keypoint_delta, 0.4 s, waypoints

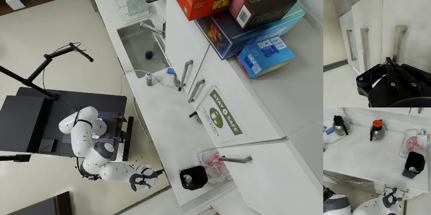R 6 1425 -143, 61 75 26, 69 -67 29, 0. Camera 1296, 0 95 31, 100 0 0

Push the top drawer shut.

R474460489473526489528473513
